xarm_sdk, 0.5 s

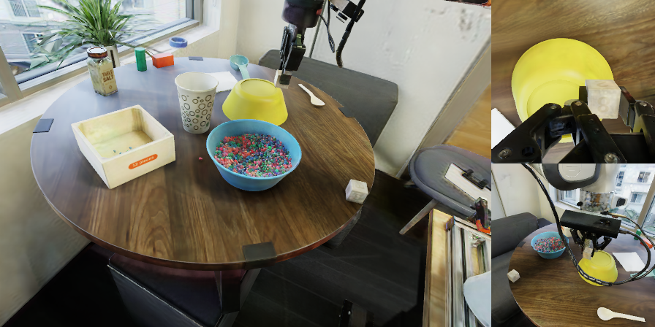R 611 -69 120, 4 2 -100, -52 86 -1, 30. Camera 407 512 376, 31 -68 -66, -86 -50 12
arm.set_servo_cartesian([610.7, -68.7, 120.4, -179.7, 2.5, -148.9])
arm.set_gripper_position(307)

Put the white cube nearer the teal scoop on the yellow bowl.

arm.set_servo_cartesian([670.4, -79.5, 119.2, -180.0, -0.3, -151.7])
arm.set_gripper_position(0)
